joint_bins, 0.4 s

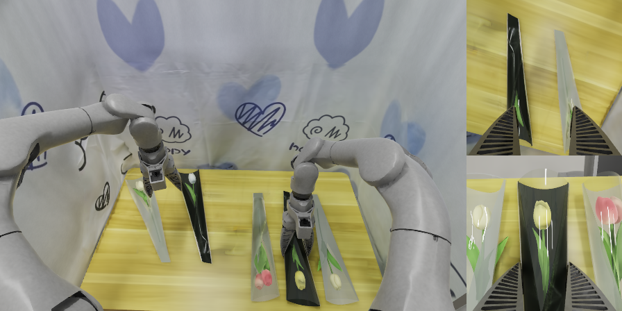R joints 41 -20 -154 -73 5 58 37, 412 -201 22, -29 -3 -96, 0 100 -3, 76. L joints -59 42 142 -89 -3 -37 -57, 543 257 179, 12 4 -99, -30 95 0, 94. Camera -51 -7 937, 71 3 -70, 4 -100 -1

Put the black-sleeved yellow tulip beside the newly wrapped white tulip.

128 128 128 128 128 128 128 185 128 128 128 128 128 128 128 201
